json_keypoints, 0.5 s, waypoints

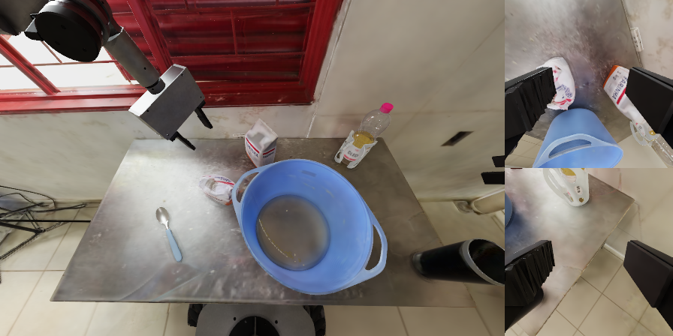R 548 -574 218, 41 39 -82, 64 -77 -5, 72. L 637 183 221, 14 -20 -97, 83 -51 23, 72. Base. Head 3 57. Camera 298 1 579, 54 5 -84, 5 -100 -2
{"right": {"points": [499.0, -621.0, 316.6, 518.9, -538.3, 220.3, 577.5, -609.1, 215.5]}, "left": {"points": [619.7, 207.2, 337.5, 674.7, 159.2, 231.8, 598.8, 206.0, 210.8]}, "base": [0.0, 0.0, 0.000], "head": [0.050, 1.002]}

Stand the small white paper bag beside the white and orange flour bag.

{"right": {"points": [498.8, -621.2, 316.5, 518.8, -538.4, 220.2, 577.3, -609.3, 215.4]}, "left": {"points": [619.9, 207.4, 337.5, 674.8, 159.2, 231.8, 598.6, 206.2, 210.8]}, "base": [-19.9, 16.2, -0.015], "head": [0.050, 1.000]}
